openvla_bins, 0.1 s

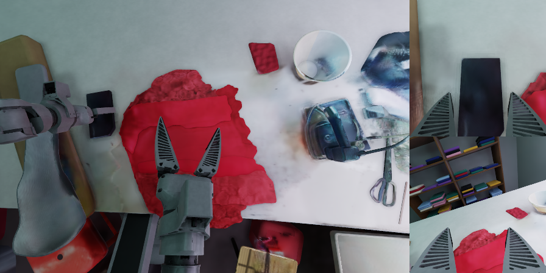R -33 -19 405, 1 -85 52, 95 17 25, 119. L -414 -90 698, -5 -17 98, 98 -19 1, 119. Camera 711, -1 -13 -99

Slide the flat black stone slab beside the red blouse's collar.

128 128 128 128 128 128 252 128 128 129 128 128 128 254
